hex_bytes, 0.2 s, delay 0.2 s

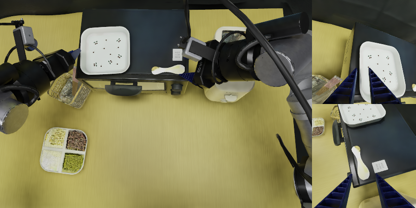R 52 606 219, -65 73 22, 28 -4 96, 50. L -266 596 267, 28 63 73, 90 -43 3, 26. Camera 844, -5 98 18, 100 5 0

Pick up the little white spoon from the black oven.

7E97FA83680080080084A800800800800800800BE9
